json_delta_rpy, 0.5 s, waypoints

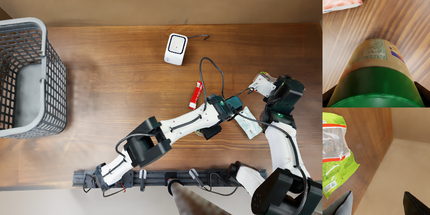R 342 -433 183, 70 -53 -47, 43 -21 88, 56. L 200 -138 66, 0 0 -100, -88 -48 0, 67. Camera 26 33 893, 30 0 -95, -1 -100 0

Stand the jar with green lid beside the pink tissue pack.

{"right": {"position": {"x": -0.1, "y": 0.0, "z": -0.1}, "rotation": {"roll": 0.0, "pitch": 0.1, "yaw": -0.1}}, "left": {"position": {"x": -2.9, "y": 3.8, "z": -9.0}, "rotation": {"roll": 1.3, "pitch": 0.6, "yaw": -0.7}, "grip": 0.63}}
